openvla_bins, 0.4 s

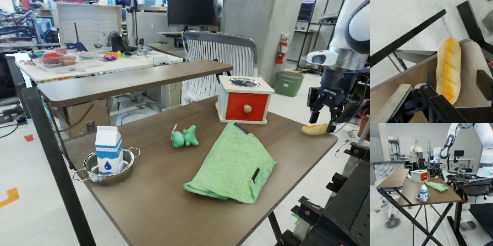R 400 6 651, -5 90 44, 27 43 -86, 59. Camera 312, 5 -89 -46

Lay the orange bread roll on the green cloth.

128 128 127 128 128 128 170
